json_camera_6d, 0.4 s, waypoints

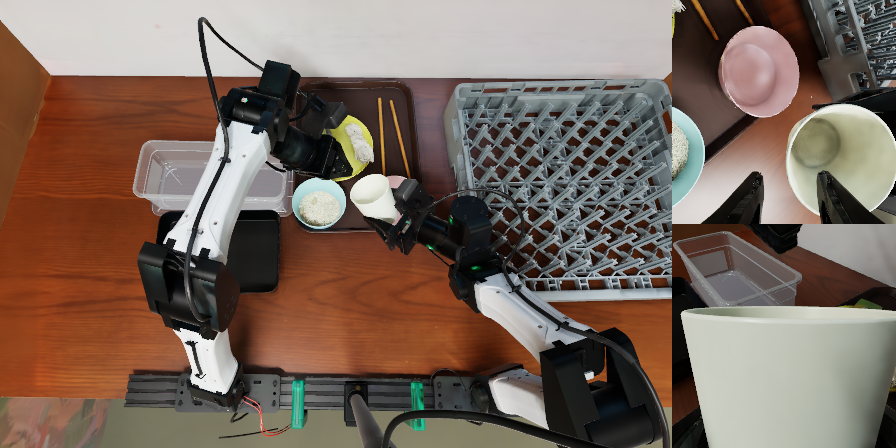R 84 -32 794, -78 -42 47, 59 -75 30, 66. L 11 -98 755, 68 23 69, 67 18 -72, 25. Camera 903, -1 -34 -94
{"right": {"position": [0.084, -0.032, 0.794], "rotation": [-0.226, -0.504, -0.834, 0.586, -0.754, 0.297], "gripper": 0.066}, "left": {"position": [0.011, -0.098, 0.755], "rotation": [0.294, -0.955, 0.029, 0.667, 0.184, -0.722], "gripper": 0.025}}

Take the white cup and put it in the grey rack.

{"right": {"position": [0.151, -0.034, 0.779], "rotation": [-0.244, -0.580, -0.777, 0.648, -0.694, 0.314], "gripper": 0.026}, "left": {"position": [0.010, -0.109, 0.754], "rotation": [0.307, -0.952, -0.001, 0.654, 0.212, -0.726], "gripper": 0.026}}
